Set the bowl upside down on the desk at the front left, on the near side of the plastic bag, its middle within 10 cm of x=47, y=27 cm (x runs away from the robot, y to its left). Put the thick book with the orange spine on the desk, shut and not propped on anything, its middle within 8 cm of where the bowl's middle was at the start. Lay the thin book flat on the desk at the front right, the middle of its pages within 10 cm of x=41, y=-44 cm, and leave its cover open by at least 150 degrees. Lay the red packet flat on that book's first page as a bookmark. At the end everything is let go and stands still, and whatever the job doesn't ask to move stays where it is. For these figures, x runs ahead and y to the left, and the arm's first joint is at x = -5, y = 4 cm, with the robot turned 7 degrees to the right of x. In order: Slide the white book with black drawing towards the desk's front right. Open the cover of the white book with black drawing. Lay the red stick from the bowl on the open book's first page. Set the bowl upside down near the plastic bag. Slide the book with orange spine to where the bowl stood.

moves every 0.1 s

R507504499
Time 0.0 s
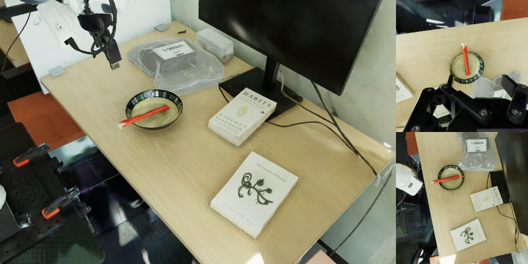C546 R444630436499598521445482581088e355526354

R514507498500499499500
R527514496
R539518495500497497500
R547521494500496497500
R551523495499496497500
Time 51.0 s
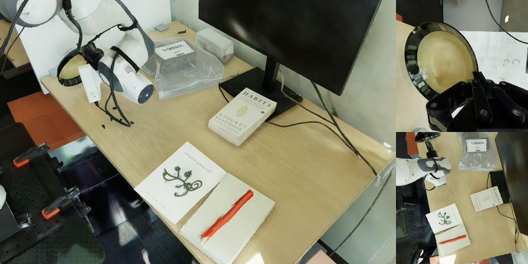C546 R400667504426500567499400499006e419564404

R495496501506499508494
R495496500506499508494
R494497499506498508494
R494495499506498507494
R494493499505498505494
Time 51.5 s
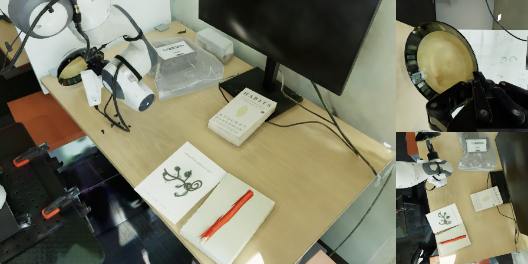C546 R400670505427494568505400496006e422570405

R494490499504498504494
R493488498503498503494
R493487498503498503494
R493487498503498503494
R494490497502498502494
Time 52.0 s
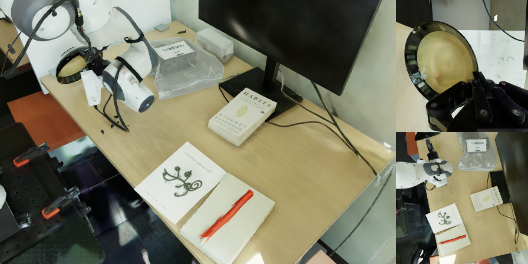C546 R399668505427491567507400494006e423571405

R496494498
R497497498
R498498498
R498499498
R498500498
R498500498
R498500498
R498500498
R498500498
R498500498
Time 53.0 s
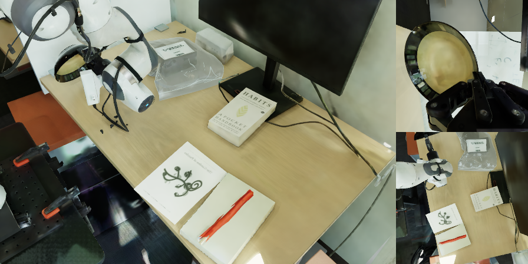C546 R399667505426489567508401493006e423571405

R499500498
hold
hold
hold
R500502500
R500502500
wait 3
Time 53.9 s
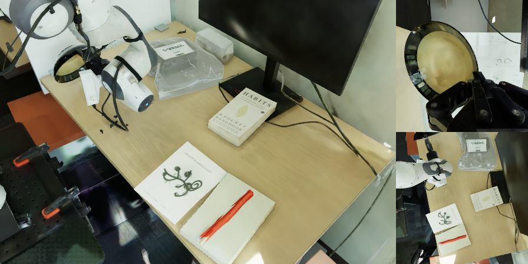C546 R398667504426490566508401493006e422570405

hold
R501502501
R501504501
R501508501
R500511501
R500515502
R500519502
R501520503
R502521504
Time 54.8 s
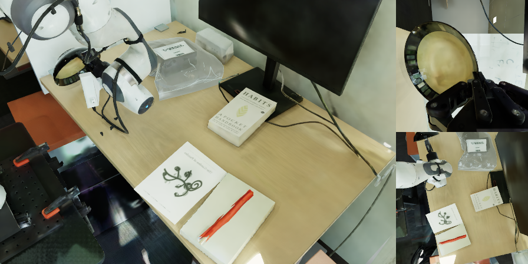C546 R398670503426491566508400495006e423571405

R504516504501501500514
R505512504501501500511
R506509502500500498525
R508509500499500496516
R509510498496500494527
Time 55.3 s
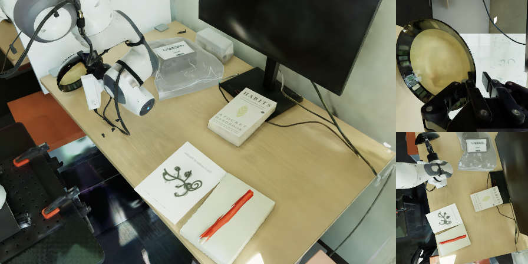C546 R399671503425491566507400495028e423572406

R510511496494501493521
R510514495492501491527
R509517493491500490518
R507521492489500489529
R507524491487500489524
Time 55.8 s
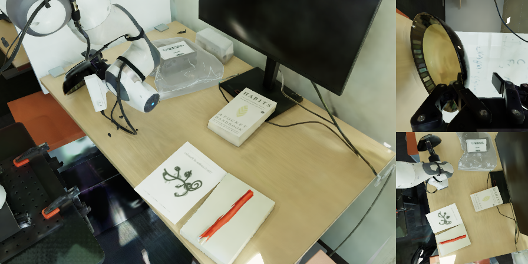C546 R403676501426504567496400501064e421569405

R506528491486501488525
R505531491486501488516
R505536491485500487511
R505540491484500487500
R505543491484500487500
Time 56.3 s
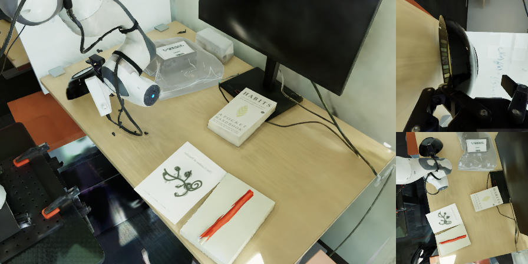C546 R406685499428524565481403514088e418566407

R504544492485501487500
R502542493486501488500
R501539494487501489500
R502533493488501491500
R503529493490501493500
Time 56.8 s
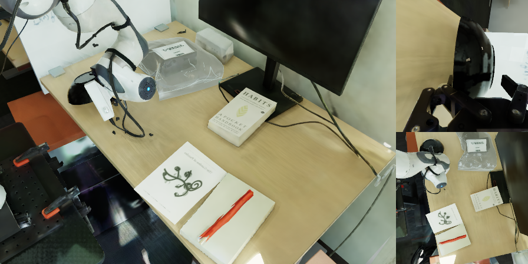C546 R408699497434545560465411528088e414565411

R507522490492501496500
R510518487494501498500
R514514484495501500500
R517512482496501500500
R518509481497501501500
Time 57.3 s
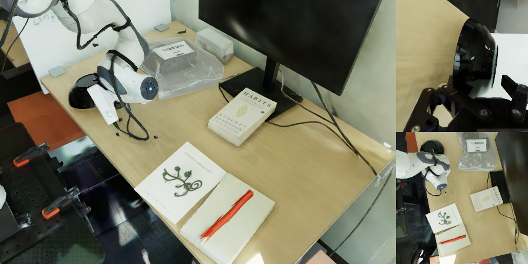C546 R412703492436550558461414532088e414565411

R518506482498502501500
R520493481495502498500
R520481480491501495500
R519467479487501490500
R518458478484501486500
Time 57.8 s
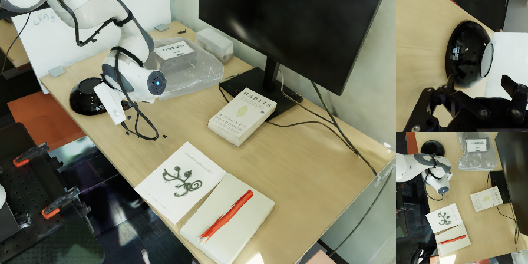C546 R422698486439558554455419537088e412560408

R512464481486502487500
R505473484488502489500
R500488486491502494500
R498502487493502497500
R499509489495502499500
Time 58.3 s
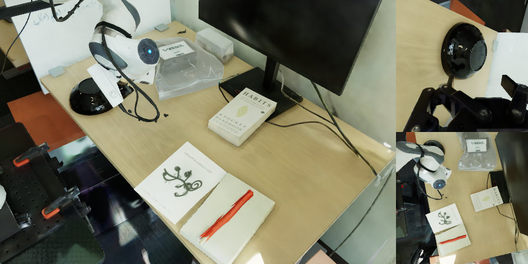C546 R424687483446569549447427544088e403548403

R500512491496502499500
R501512493496502499500
R502510495496501499500
R501508497497501499500
R500506500
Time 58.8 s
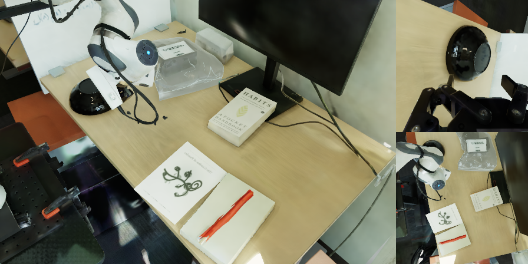C546 R424689481447571547447429547088e403548403

R500505501
R499504502
R500503502
R500502502
R501501502
